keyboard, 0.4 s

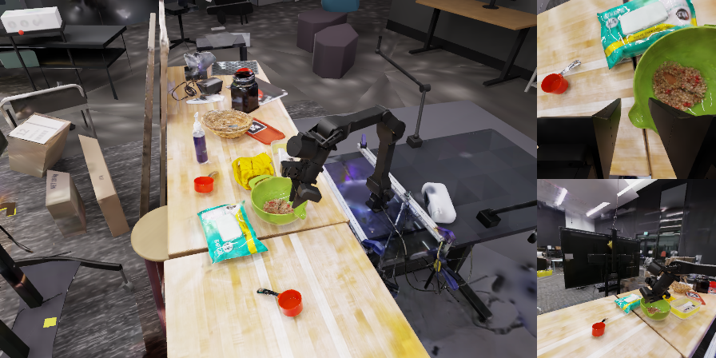R 76 701 740, -40 88 -26, -13 22 97, 35. Camera 831, 0 64 77, 100 0 0

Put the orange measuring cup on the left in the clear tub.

> d5 r1 s107 k2 q21 j5 x1
